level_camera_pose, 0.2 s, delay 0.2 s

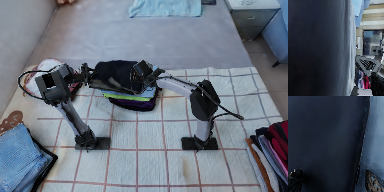R -38 716 510, -28 77 57, 92 39 -7, 73. L -318 720 542, 91 25 32, 26 -96 -1, 81. Camera 848, -2 88 48, 100 2 0
R491679377472577557592539493073 L420680386591525532526404499081

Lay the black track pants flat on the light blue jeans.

R491679378474577559592537492072 L420681385591527532529404500082
